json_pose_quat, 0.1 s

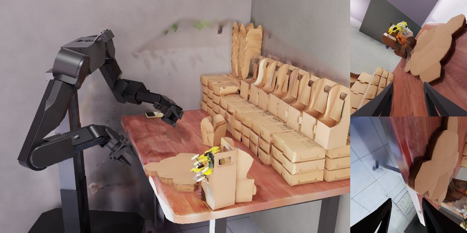R 218 -141 50, 71 7 -70, 70 2 71, 45. L 381 113 141, 36 -93 -13, -55 -10 -83, 44. Camera 563 -1705 835, -10 93 -34, 99 10 0
{"right": {"position": [0.218, -0.141, 0.050], "rotation": [0.253, 0.637, 0.668, 0.290], "gripper": 0.045}, "left": {"position": [0.381, 0.113, 0.141], "rotation": [0.071, 0.344, -0.668, 0.656], "gripper": 0.044}}

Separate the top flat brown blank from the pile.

{"right": {"position": [0.218, -0.143, 0.042], "rotation": [0.254, 0.636, 0.669, 0.289]}, "left": {"rotation": [0.071, 0.345, -0.668, 0.656], "gripper": 0.043}}
